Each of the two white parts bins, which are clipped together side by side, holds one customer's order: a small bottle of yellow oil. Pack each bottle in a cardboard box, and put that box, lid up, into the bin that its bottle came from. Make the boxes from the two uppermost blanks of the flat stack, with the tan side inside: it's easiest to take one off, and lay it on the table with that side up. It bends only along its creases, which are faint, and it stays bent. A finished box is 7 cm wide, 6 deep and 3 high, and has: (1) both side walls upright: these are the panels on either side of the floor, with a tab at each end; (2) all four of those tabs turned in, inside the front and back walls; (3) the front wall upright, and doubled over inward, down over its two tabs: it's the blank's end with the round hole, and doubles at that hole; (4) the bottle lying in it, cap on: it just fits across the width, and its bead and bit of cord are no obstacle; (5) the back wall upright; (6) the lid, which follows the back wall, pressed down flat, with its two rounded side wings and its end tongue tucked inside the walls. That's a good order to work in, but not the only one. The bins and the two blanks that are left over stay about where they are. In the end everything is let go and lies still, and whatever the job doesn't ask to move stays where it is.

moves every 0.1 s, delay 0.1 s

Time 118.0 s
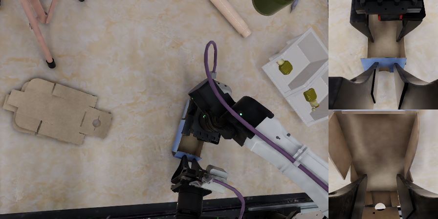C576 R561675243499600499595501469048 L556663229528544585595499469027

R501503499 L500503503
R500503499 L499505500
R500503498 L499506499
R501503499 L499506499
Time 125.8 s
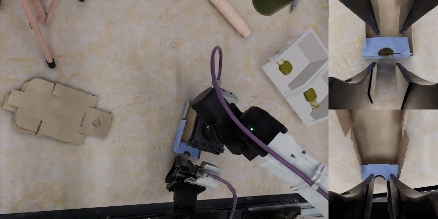C576 R559664237499600499595501469027 L554671227527551582595501468034

hold
hold
R500501502
R499501502
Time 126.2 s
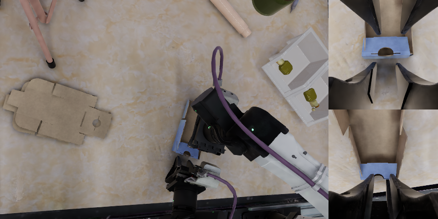C576 R560664237499600498595500469027 L554671227527551581595501468034

R499501502
R499501502
R499501502
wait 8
R497506499 L500500503
R495510498 L501501505
R494515497500499500500 L502501508
R493519496 L503502510500499500500
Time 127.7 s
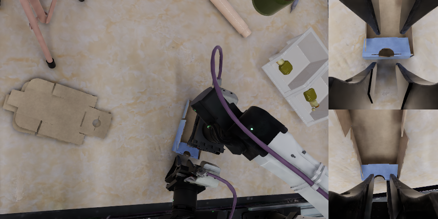C576 R559664237499600499595500469027 L554671227527551582595501468034

R495522495 L504502507
R499524493 L506500504
R501521493 L508497502
R500515490 L508497502
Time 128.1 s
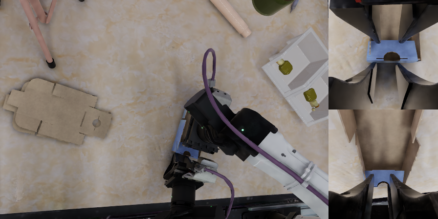C576 R557669237498600499595501470027 L553672229525551582595501470034

R499511489 L508497502
R499510487 L508497502
R499509485 L507497501
R500507485 L506497501
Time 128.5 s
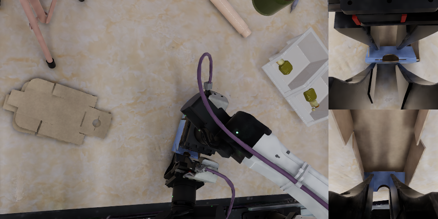C576 R556671236499600500595501470027 L554672229525551582595502470034

R500506484 L504497501
R500504487 L502498501
R501501490
R501500492
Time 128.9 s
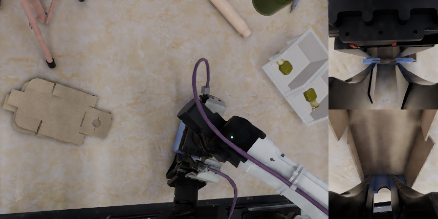C576 R556673233500600499595500470027 L555672229526551582595501469034

R501500492
R501500491
R501500491
R501499492
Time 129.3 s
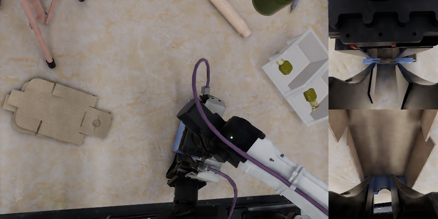C576 R556674233500600500595500469027 L555672229526551582595501469034

R500496492
R500496493
R500496494
R500497494
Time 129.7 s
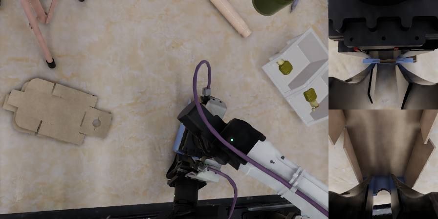C576 R557673233500600501595500469027 L555672229527552581595501468034

R500498494
R500499494497499500500
R500499494497499500500
R500499494497499500500
R500499495
R500499495
R500499495
R500499495
R501496499 L498498497
R502494504 L497497494
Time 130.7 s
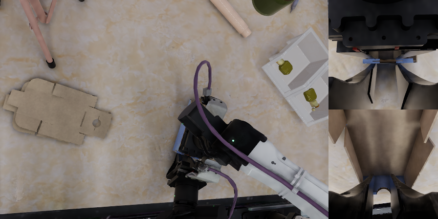C576 R557673233500600501595500469027 L555672229527552581595501468034

R503484509 L496497493
R503475516 L494496494
R503469519 L493496496
R505468522503501500500 L494497496
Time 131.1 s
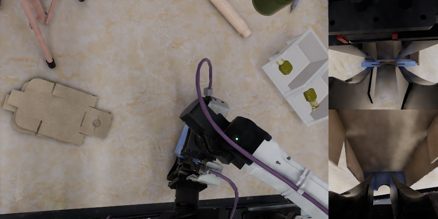C576 R556668231500600495595499470027 L556672228527551581595501467034

R510478532510501498500 L494498496500499500505
R515487545516502496500 L494499496501499500505
R516495550519502495509 L494499496503499499517
R515497554521502495509 L494499495504500499514
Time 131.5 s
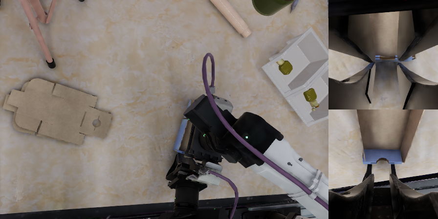C576 R557661231499600492596498472028 L555671228526550583595501469040

R512498552522502495528 L495500494506500498523
R510499551522502496522 L497499495507501498514
R509499552522503496535 L498499496508501498523
R508498553522503497522 L498500496508501499514
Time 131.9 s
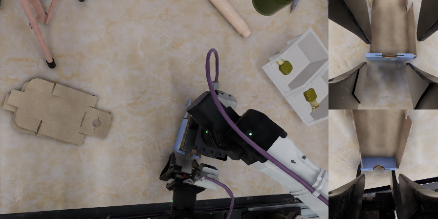C576 R559661234503600497596496473059 L554670228527544585595499470067

R508499553522503498529 L498502496508501500522
R507501553522503498515 L497505496508501501513
R506503550521503498510 L496507496505501503509
R506506546519503498500 L496507497503501503500
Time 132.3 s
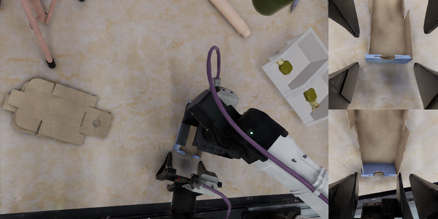C576 R560662238504600503596496473090 L555669228528536589595498470091

R506508542517504499500 L496506497501502504500
R507511539516504498500 L496508496501502504500
R508511538515504498500 L495510495500502505500
R508508538515504498500 L495510495500502505500
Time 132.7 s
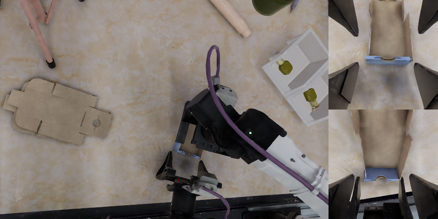C576 R559663239504600505596498473090 L555669228529534590596498471091

R507505538515504498500 L497507497499502504500
R508505537515504498500 L498504498
R509505537514504497500 L499502499
R509505537514504497500
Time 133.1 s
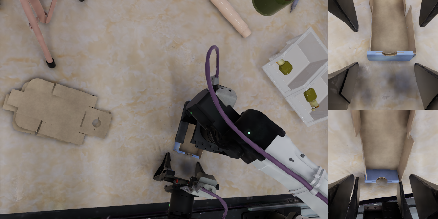C576 R559664240503600506596498473090 L554670227529535589595501469091

R507503534514503498500
R504503528512502498500
R501502519509501498500
R500501512506500498500
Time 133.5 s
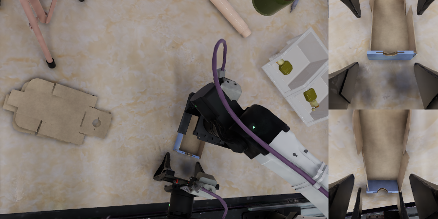C576 R561664246505599514595500470090 L554670227528535589595501469091

R500501507503500499500
R500501503
hold
R500502499
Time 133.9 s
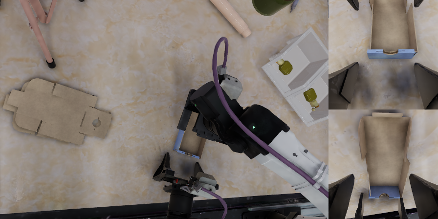C576 R561664249506598519595500470090 L554671227528536589595502469091

R500502498
R500502498
R500501498
R500501498
R500501498
R500501498
R500501498
R500501498
R500501498
R500501498
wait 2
R502502499 L504500500
R503503500 L506501500
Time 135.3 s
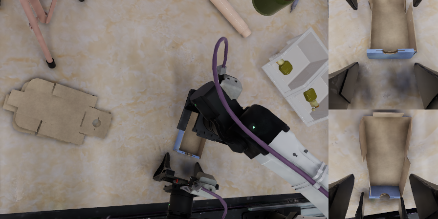C576 R561664249505598519595501470090 L554671227529536589595502468091

R503503500 L507501500
R506504500500501499500 L507501500
R508506500 L506500500
R507505500 L506501500
R504502502 L506501500
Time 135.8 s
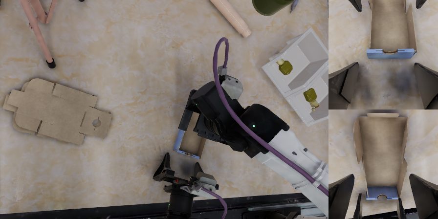C576 R563666248507598517595499469090 L554671227529536589595502468091

R500499504 L506501500
R498498504 L505500500
R499498503 L503499500
R499498502
